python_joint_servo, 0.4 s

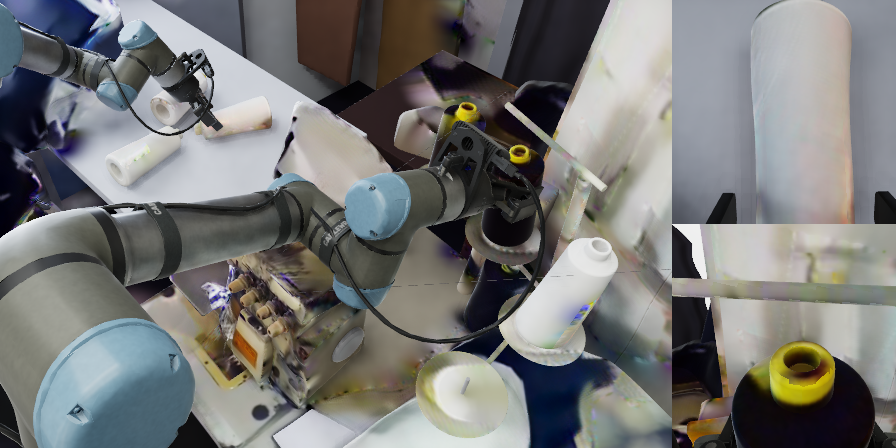R joints -92 -103 -103 7 81 1, 726 -505 428, 93 -21 -29, -21 -98 3, 70. L joints -72 -124 -99 -23 72 36, 750 309 68, 47 -20 -86, -39 -92 1, 87. Camera 49 -720 1014, 51 43 -74, 69 -73 5
right.servo_j([-1.609, -1.804, -1.791, 0.130, 1.411, 0.020])
right.gripper.move(0.070)
left.servo_j([-1.265, -2.163, -1.729, -0.407, 1.257, 0.631])
left.gripper.move(0.087)

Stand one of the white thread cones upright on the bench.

right.servo_j([-1.627, -1.818, -1.682, -0.117, 1.444, 0.053])
right.gripper.move(0.030)
left.servo_j([-1.280, -2.226, -1.693, -0.378, 1.259, 0.628])
left.gripper.move(0.047)
